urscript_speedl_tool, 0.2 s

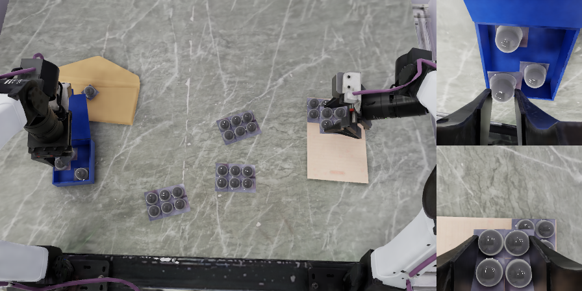R 254 752 328, -80 59 12, 6 -12 99, 50. L -333 768 235, -14 99 4, 99 13 9, 22. Camera 833, 1 94 33, 100 -1 0

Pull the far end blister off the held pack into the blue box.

speedl(in_tool([-0.021, -0.001, 0.012, -0.01, 0.02, 0.01]), a=5) # right
rq_move(122) # right
speedl(in_tool([-0.002, -0.001, -0.004, 0.00, 0.00, 0.00]), a=5) # left
rq_move(209) # left
